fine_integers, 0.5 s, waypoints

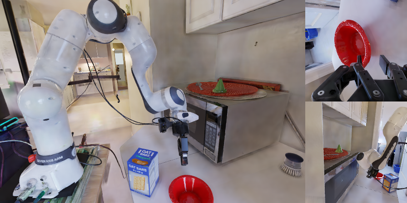R 487 -40 84, -12 -70 -71, 12 70 -71, 40. Camera 301 -510 491, 13 95 -27, 99 -15 -4
48671,-3995,8366,-2457,-28320,11757,3969

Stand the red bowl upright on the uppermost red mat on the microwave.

47940,-7705,4506,-1933,-28496,11805,2601
